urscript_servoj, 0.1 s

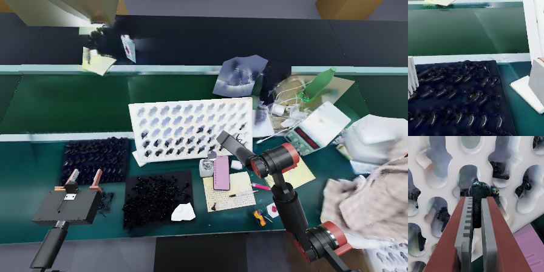R joints 139 -103 -112 -71 -3 90 63, 574 -97 142, 53 5 -84, -50 -79 -36, 5. L joints -50 -88 105 -141 28 35 -20, 438 413 178, 93 2 -37, 1 -100 -3, 70. Torso joints 573. Base. Head 0 54. Camera 339 37 784, 38 -4 -93, 0 -100 5
servoj([2.4236, -1.8034, -1.9603, -1.2412, -0.0484, 1.5769, 1.0971]) # right
rq_move(236) # right
servoj([-0.8692, -1.5400, 1.8286, -2.4558, 0.4936, 0.6118, -0.3425]) # left
rq_move(0) # left
set_torso([0.573])
set_base([0.000, 0.000, 0.0000])
set_head([-0.0004, 0.9478])

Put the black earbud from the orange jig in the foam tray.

servoj([2.4857, -1.8006, -2.0164, -1.1523, -0.0094, 1.4737, 1.1861]) # right
rq_move(255) # right
set_head([0.0000, 0.9453])
